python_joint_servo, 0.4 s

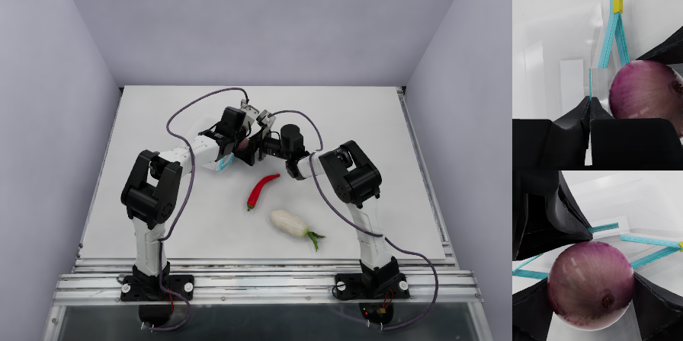R joints 30 132 72 51 -35 10, 448 67 64, 42 90 -15, 86 -44 -27, 75. L joints -29 114 78 -11 -17 13, 465 114 79, 72 -7 -69, -42 -84 -35, 1. Camera -170 29 967, 50 -1 -86, -1 -100 0
right.servo_j([0.515, 2.303, 1.256, 0.882, -0.609, 0.175])
right.gripper.move(0.075)
left.servo_j([-0.503, 1.981, 1.364, -0.186, -0.288, 0.219])
left.gripper.move(0.001)

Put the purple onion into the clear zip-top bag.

right.servo_j([0.550, 2.377, 1.335, 0.889, -0.560, 0.181])
right.gripper.move(0.063)
left.servo_j([-0.444, 1.940, 1.446, -0.306, -0.113, 0.135])
left.gripper.move(0.000)
